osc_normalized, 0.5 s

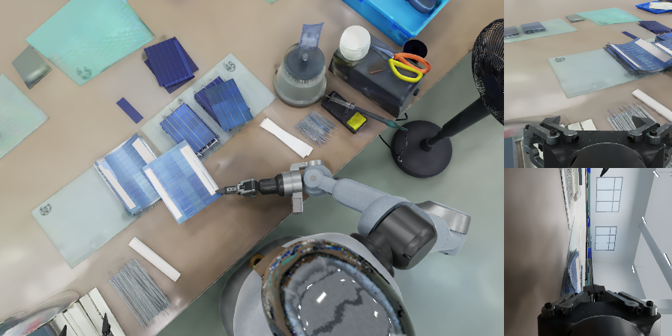R 355 -34 70, 56 83 -3, 1 3 100, 2. L 302 443 113, 75 -34 -57, -40 -91 2, 103. Camera 110 41 1176, 21 -17 -96, -64 -77 0

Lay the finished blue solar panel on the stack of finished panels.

[0.364, 0.175, 0.016, 0.005, 0.008, 0.155, 1.00, 0.000, 0.000, 0.000, 0.000, 0.000, 0.000, -1.00]
